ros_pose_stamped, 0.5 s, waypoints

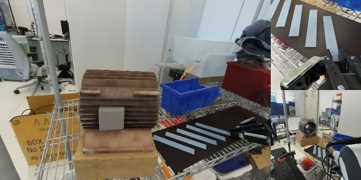R 553 -89 18, 55 65 -53, 76 -65 0, 22. Camera 267 423 365, 87 -27 -42, -26 -96 7
pose: {position: {x: 0.5525, y: -0.0893, z: 0.0177}, orientation: {x: -0.792, y: -0.368, z: -0.442, w: 0.203}}
gripper: {position: 0.0215}

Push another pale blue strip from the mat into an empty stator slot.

pose: {position: {x: 0.5568, y: -0.0062, z: 0.1016}, orientation: {x: -0.805, y: -0.342, z: -0.250, w: 0.415}}
gripper: {position: 0.0000}
